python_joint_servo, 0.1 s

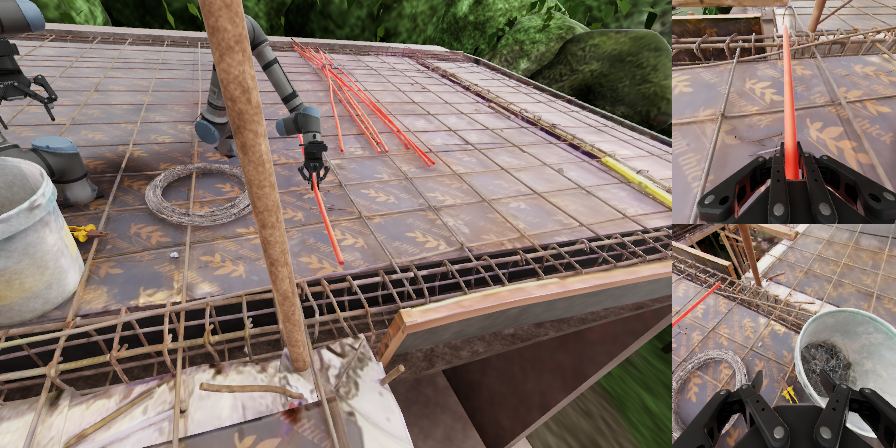R joints -72 -53 -111 -77 83 16, 371 -404 426, 49 2 -87, 0 -100 -2, 88. L joints -64 -109 -123 -16 57 52, 624 334 88, 52 -35 -78, -56 -83 0, 21. Camera 1401 -472 796, -49 61 -62, 72 68 10
right.servo_j([-1.261, -0.920, -1.941, -1.351, 1.441, 0.275])
right.gripper.move(0.088)
left.servo_j([-1.123, -1.903, -2.145, -0.279, 0.999, 0.912])
left.gripper.move(0.021)

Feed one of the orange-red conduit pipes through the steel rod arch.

left.servo_j([-1.163, -1.934, -2.103, -0.264, 1.015, 0.868])
left.gripper.move(0.000)
